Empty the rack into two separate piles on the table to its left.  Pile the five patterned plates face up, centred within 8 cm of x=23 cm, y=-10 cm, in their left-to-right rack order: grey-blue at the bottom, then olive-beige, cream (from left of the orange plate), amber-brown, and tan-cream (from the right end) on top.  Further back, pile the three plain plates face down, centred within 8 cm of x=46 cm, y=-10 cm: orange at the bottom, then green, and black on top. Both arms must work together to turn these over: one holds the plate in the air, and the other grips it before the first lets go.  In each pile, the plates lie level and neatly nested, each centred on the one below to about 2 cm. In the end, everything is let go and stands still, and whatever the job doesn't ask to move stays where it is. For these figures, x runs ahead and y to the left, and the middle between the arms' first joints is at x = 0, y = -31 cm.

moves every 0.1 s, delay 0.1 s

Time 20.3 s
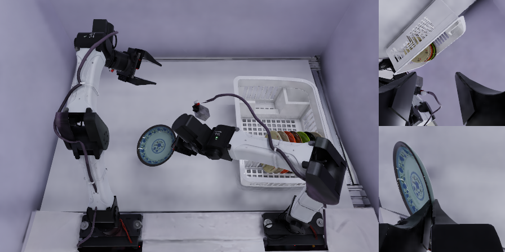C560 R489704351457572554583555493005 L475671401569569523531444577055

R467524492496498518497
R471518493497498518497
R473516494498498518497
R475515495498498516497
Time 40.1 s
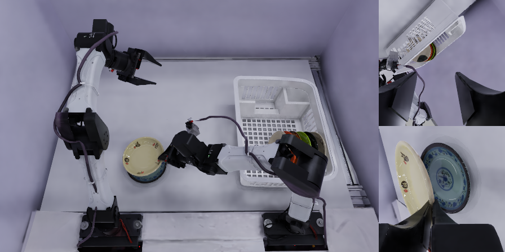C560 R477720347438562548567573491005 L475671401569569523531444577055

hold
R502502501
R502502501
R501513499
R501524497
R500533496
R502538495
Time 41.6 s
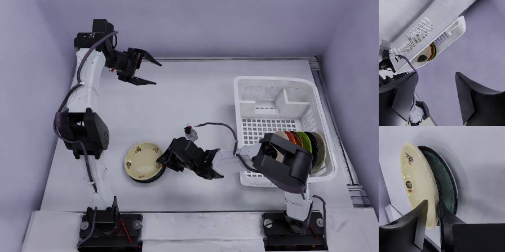C560 R476731348438561549567574492018 L475671401569569523531444577055

R521488493
R531481491
R539467491500500493500
R541456491500500487500
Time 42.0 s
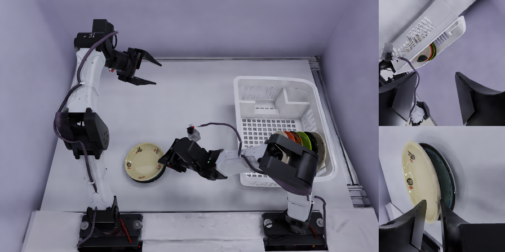C560 R479727347438561549567574492022 L475671401569569523531444577055

R550454492500501480500
R559457493499501474500
R570466494499502469500
R580476493498502466500
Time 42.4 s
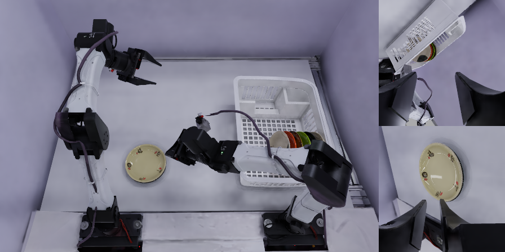C560 R488708346444564552572569492022 L475671401569569523531444577055

R580488491497501466500
R577495489497500468500
R572496489497500470500
R569494490498500472500
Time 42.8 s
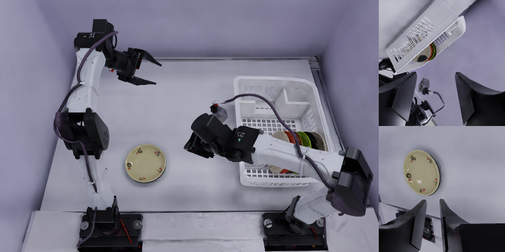C560 R504698347461575553585552490022 L475671401569569523531444577055

R567491491498500474500
R567488492499500475500
R568489492499500476500
R568490492499500476500
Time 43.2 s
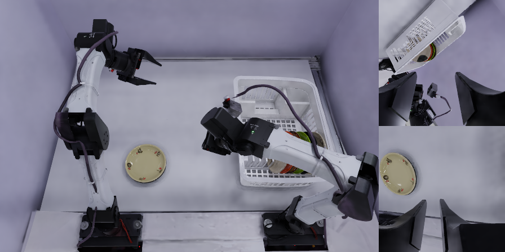C560 R519693346475581553593536488022 L475671401569569523531444577055

R568490492499500476500
R568491492499500475500
R568491492499499475500
R568492492499499475500
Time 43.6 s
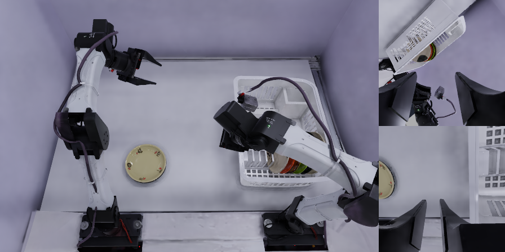C560 R533689347489583554597521487022 L475671401569569523531444577055

R569493492499499475500
R568494492499499475500
R568494492499499475500
R568498492498499475500
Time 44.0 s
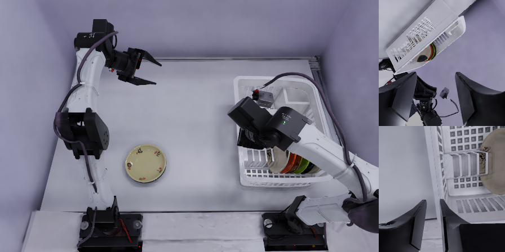C560 R550685347505583556599503486022 L475671401569569523531444577055

R568501493498499475500
R567505492498499474500
R553509490496499478500
R547516490495498478500
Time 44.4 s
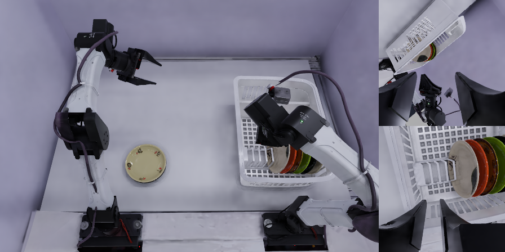C560 R564683348517580558598491484022 L475671401569569523531444577055

R541519492495498480500
R541522493495499480500
R536518495497499483500
R530513497499499486500
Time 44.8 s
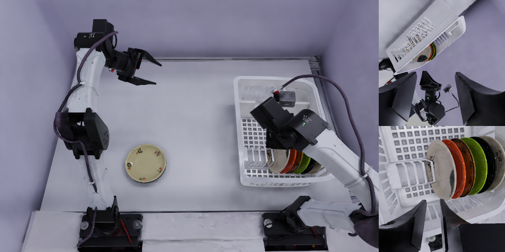C560 R573687347527578556596478484022 L475671401569569523531444577055

R523510496499499489500
R519511496499499490500
R516512496498499491500
R516515496498500492500
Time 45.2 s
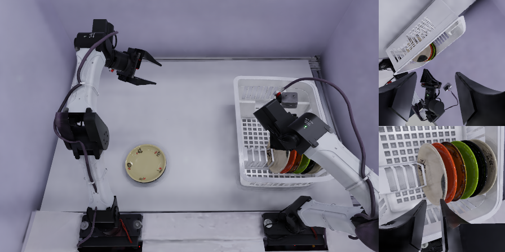C560 R577689348531576557595473484022 L475671401569569523531444577055

R516515496498500492500
R516515496498500493500
R515514495498500493500
R514512495498500493500
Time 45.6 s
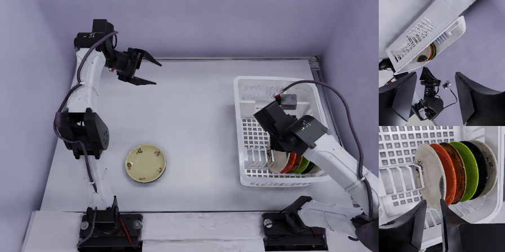C560 R578691349533575557594471484022 L475671401569569523531444577055

R513509494498500493500
R512508494498500494500
R512507493498500494500
R512507492497500494500
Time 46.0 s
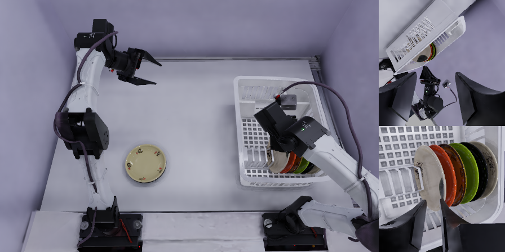C560 R578692349533575558594471484022 L475671401569569523531444577055

R512508492497500494500
R511507493497500494500
R508504495498501496500
R505501496498501497500
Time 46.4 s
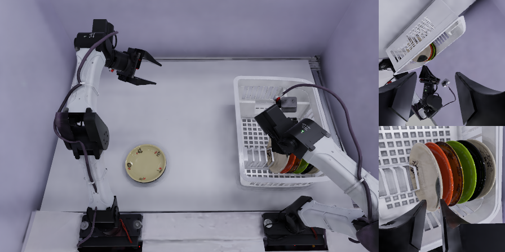C560 R580694348535574557593468484022 L475671401569569523531444577055

R503500497
R502500497
hold
hold
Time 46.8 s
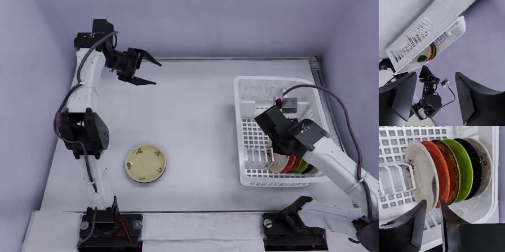C560 R582694347537574556592465484022 L475671401569569523531444577055

hold
R498500501
R498500502
R498499502
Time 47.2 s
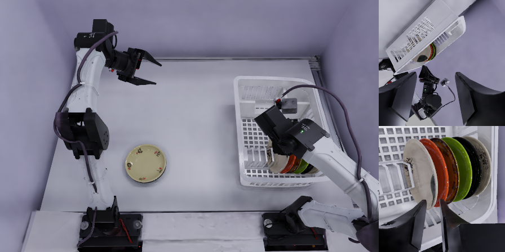C560 R582694347538574555592464485022 L475671401569569523531444577055

R498499502
R498499502
R499498501
R499498501
R499498501
R499498501
R499498501
R499499501
hold
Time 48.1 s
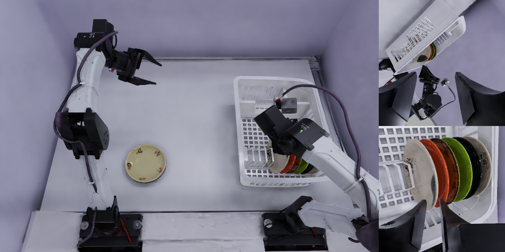C560 R582694347538574555592465484022 L475671401569569523531444577055

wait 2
R504507503501500501500
R509515506502501502500
R512525507502501500500
R512534505501499497500
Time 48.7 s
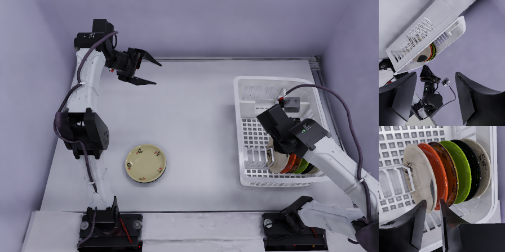C560 R584695348539573556592467480022 L475671401569569523531444577055

R506532505500497496500
R503525506500497497500
R502515506501498497493
R502510504501498498493
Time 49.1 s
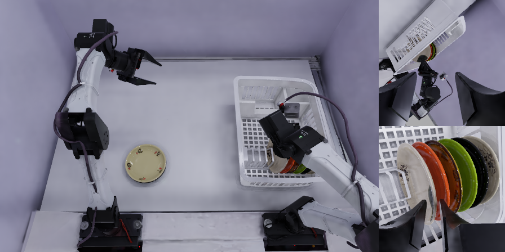C560 R586703349540572556592466479021 L475671401569569523531444577055

R502508501499498497480
R503508499498498497484
R503508498498498497492
R503508498499498497500
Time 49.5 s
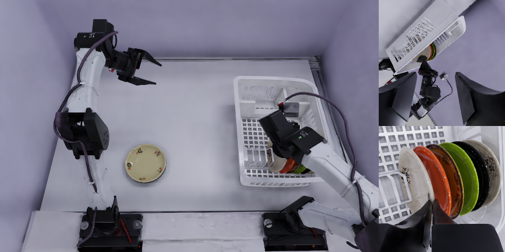C560 R586703350540572557592466479005 L475671401569569523531444577055

R502508498499498498500
R502508499
R502507499
R502507499498500498497
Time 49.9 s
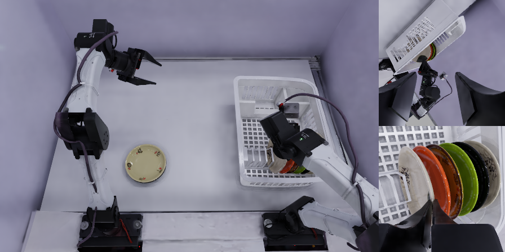C560 R586703350539571558592465480005 L475671401569569523531444577055

R499503499498500495497
R496499499498500491497
R499487499498501490497
R502474499499502491497
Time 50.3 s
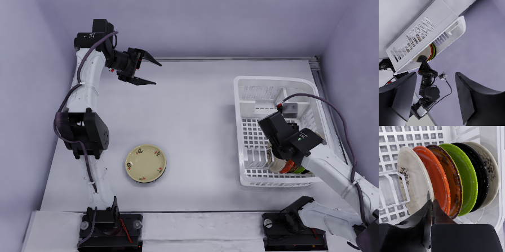C560 R586703350542570558590461482004 L475671401569569523531444577055

R510458498499503495497
R516444496501502497497
R512430500502501501497
R505424502502500504497
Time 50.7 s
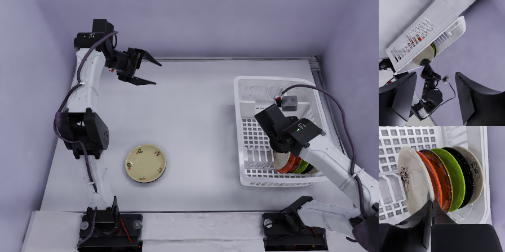C560 R587693352545568557589458480004 L475671401569569523531444577055

R492422507503498509497
R482429510501497513497
R468443512500496517497
R458452513500496521497
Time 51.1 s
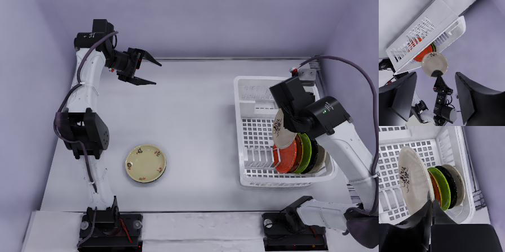C560 R584668358539566564592470475004 L475671401569569523531444577055

R452468509500496522497
R449481504500496522497
R448489500499496522497
R462494496499497517497
